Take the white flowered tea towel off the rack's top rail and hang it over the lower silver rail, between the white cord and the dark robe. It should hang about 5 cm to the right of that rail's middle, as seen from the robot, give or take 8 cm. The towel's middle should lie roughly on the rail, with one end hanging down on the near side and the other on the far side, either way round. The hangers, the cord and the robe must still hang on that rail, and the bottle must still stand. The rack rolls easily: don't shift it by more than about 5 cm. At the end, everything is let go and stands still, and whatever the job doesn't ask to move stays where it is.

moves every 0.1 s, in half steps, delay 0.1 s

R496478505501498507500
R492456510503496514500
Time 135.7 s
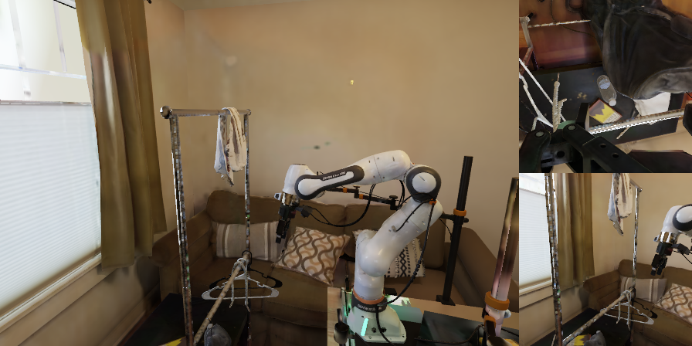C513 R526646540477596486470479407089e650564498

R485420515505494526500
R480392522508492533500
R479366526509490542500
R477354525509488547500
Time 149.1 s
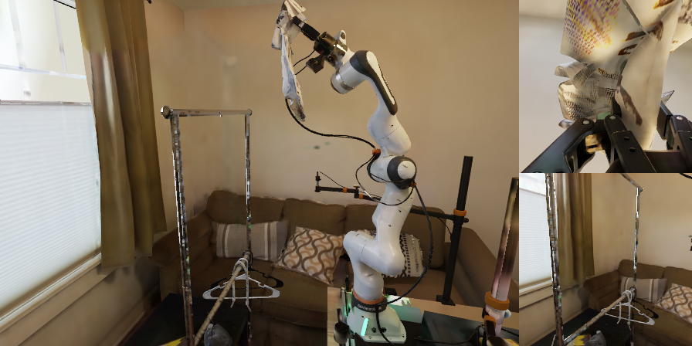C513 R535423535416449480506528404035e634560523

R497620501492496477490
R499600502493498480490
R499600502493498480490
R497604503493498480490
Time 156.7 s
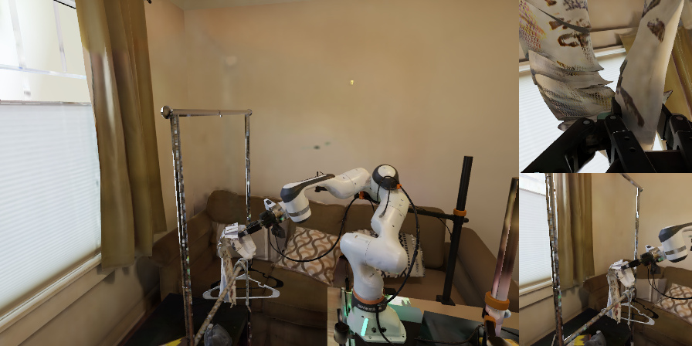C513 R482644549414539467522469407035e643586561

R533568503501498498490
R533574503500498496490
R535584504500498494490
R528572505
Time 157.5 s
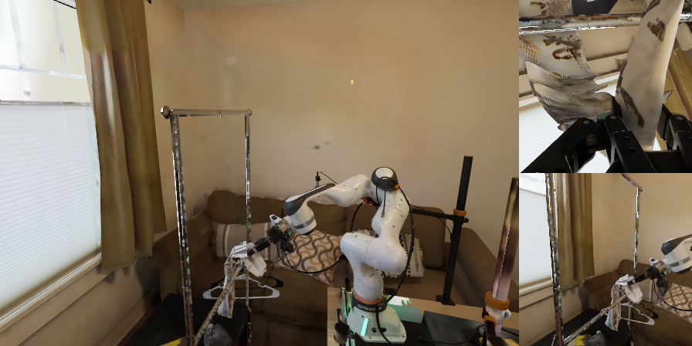C513 R492664548418546464520465409035e645589563

R522582500499496491490
R520586499500494489490
R520596498501494487490
R518584499503494488490
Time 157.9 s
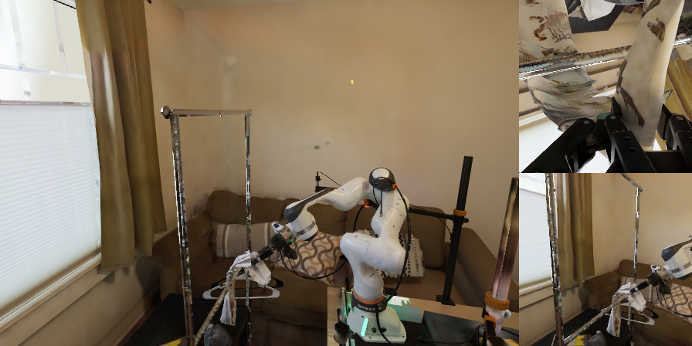C513 R496675548421549463519461410035e644591565

R517588501503494488490
R516594502503496486490
R517606507503496486490
R511592511505498489490
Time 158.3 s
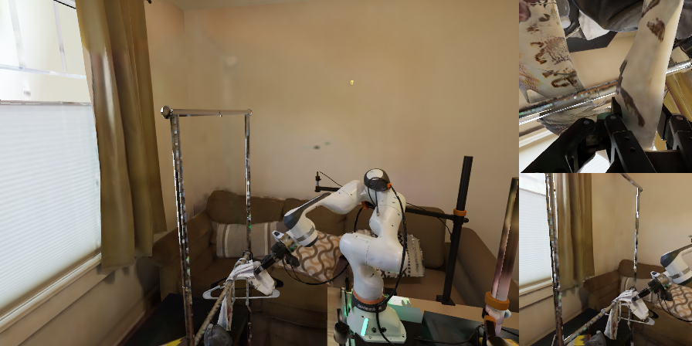C513 R499687546425553460518459411035e641593568

R500594515506498492490
R491596518505498493490
R484604517505498493490
R481588516
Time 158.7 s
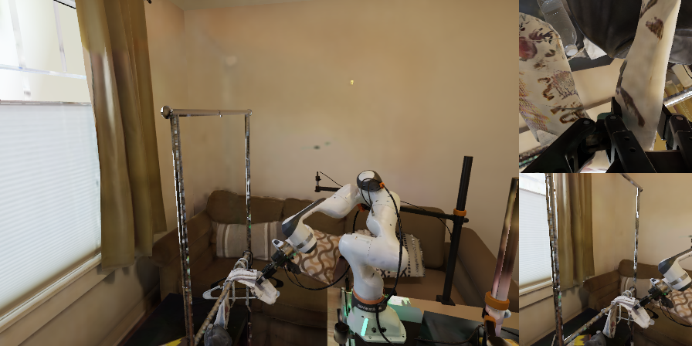C513 R502699545429558459517458411035e636596572

R468588519
R457590521504500500490
R451596525
R452586523
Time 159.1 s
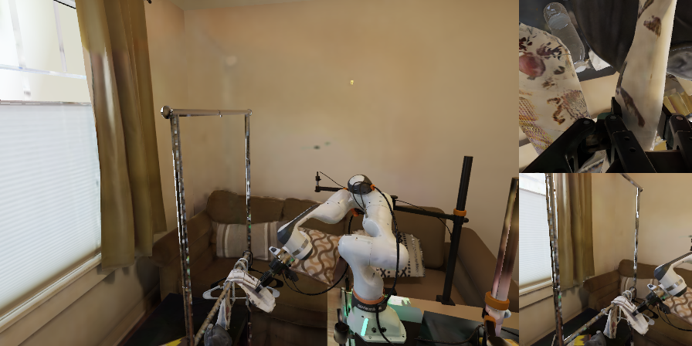C513 R499710546431560459516458411035e628603577

R450576523
R452566523504502506490
R455558525506502507490
R462554525506502507490
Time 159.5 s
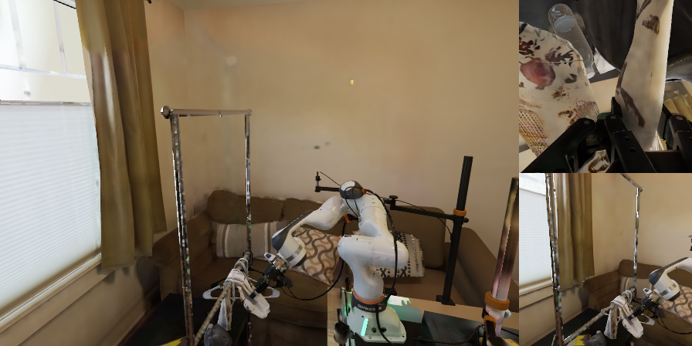C513 R493718547431559459517458411035e622611582

R467550523506502507490
R472546521507502505490
R475542520507502505490
R477540519506502502490
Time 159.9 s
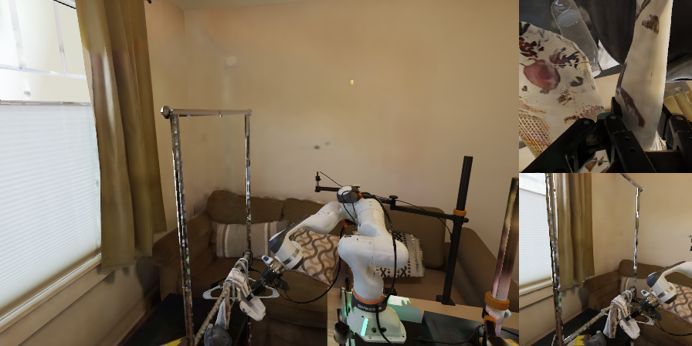C513 R489722548429557459518458411035e620618584

R479540519506502502490
R480542518508502501490
R484538517508500501490
R489534515506500500490
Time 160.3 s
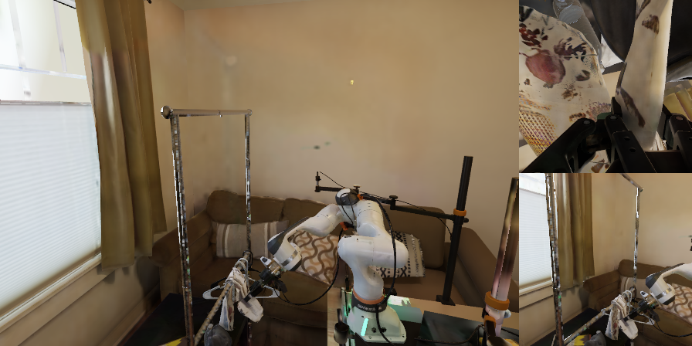C513 R486723549427556460517458411034e619621585

R492532514506500500490
R497530514507500499490
R497528514507500499490
R497528514507500499490
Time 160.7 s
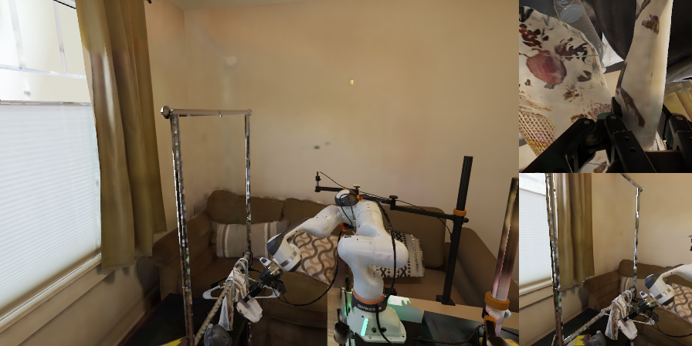C513 R485724549427556460517459411034e618623585

R496524509506500500490
R498518506
R501512503
R504506502
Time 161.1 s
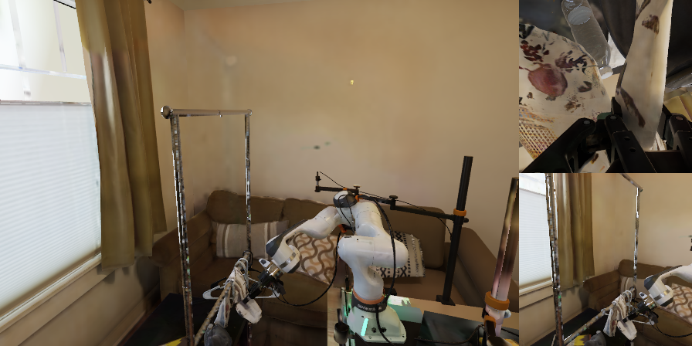C513 R485727551427557462517461410034e617625585

R504502500
hold
R504498500
R504498500
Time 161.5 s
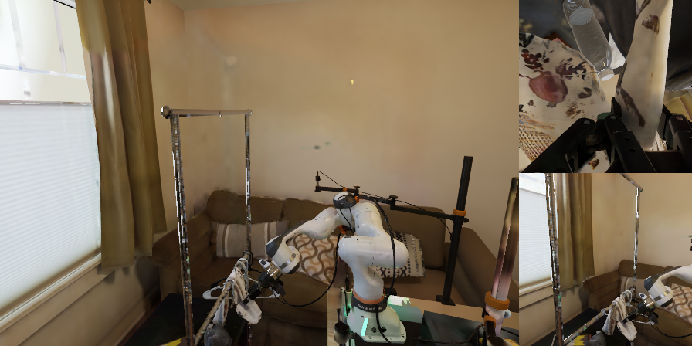C513 R485728551427557462517461409034e617626586

R504498500
R504498500
R504498500
R504498500
